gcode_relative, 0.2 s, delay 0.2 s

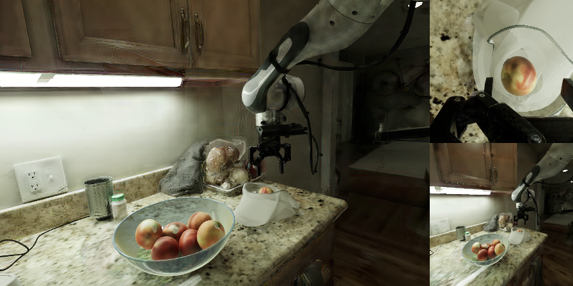R 566 -338 130, 0 0 -100, 79 61 0, 78. Camera 319 400 380, 52 -84 -17, -85 -52 -7

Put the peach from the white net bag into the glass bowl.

G91 G1 X2.8 Y-3.9 Z-2.3 A-0.1 B-0.3 C0.0 S77.8
